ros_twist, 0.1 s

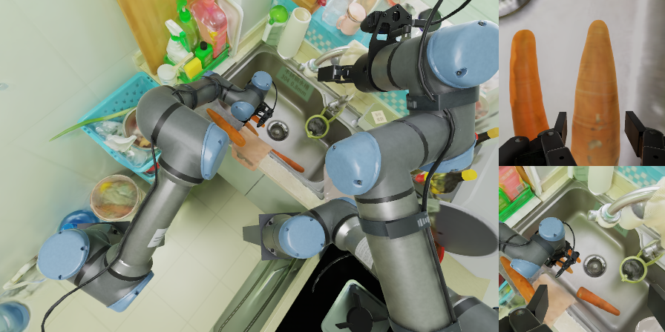R 370 -361 1271, 49 2 -87, 1 -100 -2, 88. L 527 -217 672, -10 9 -99, -76 64 14, 55. Camera 34 -57 1748, 25 -15 -96, -6 -99 14

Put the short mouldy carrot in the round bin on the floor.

right_twist: {linear: {x: 0.000, y: 0.000, z: 0.000}, angular: {x: 0.00, y: 0.00, z: 0.00}}
right_gripper: {position: 0.088}
left_twist: {linear: {x: 0.000, y: 0.000, z: -0.007}, angular: {x: 0.00, y: 0.00, z: 0.00}}
left_gripper: {position: 0.055}
